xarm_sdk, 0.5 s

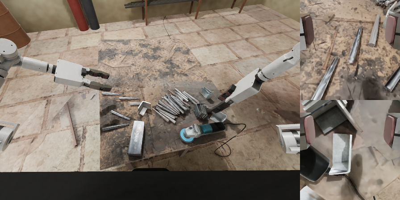R 528 -429 127, 17 20 -96, 78 -63 0, 101. L 658 272 197, 24 -78 -57, -96 -29 -1, 102. Base. Camera 65 2 812, 59 0 -81, -1 -100 0
right.set_servo_cartesian([527.8, -429.4, 126.9, 179.8, -15.4, 50.9])
right.set_gripper_position(848)
left.set_servo_cartesian([658.0, 271.5, 196.5, -179.1, -54.9, -74.2])
left.set_gripper_position(850)
base.move(0.0, 0.0, 0.0)

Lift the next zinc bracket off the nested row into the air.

right.set_servo_cartesian([519.6, -439.9, 117.0, 179.9, -11.7, 51.0])
right.set_gripper_position(641)
left.set_servo_cartesian([658.0, 271.7, 196.2, -178.9, -54.8, -74.3])
base.move(0.0, 0.0, -0.1)
